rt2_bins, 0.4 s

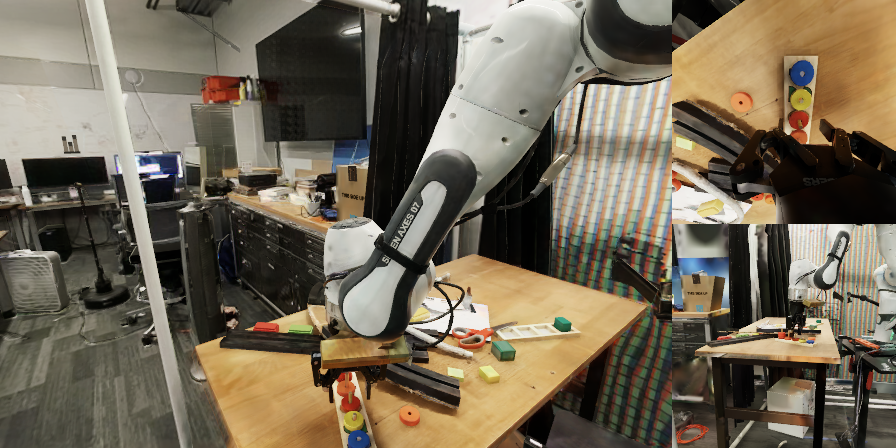R 490 79 39, 2 -1 -100, 61 79 0, 62. Camera 130 459 508, 69 -68 -24, -70 -71 -2

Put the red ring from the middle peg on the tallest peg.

0 127 128 126 128 130 128 65
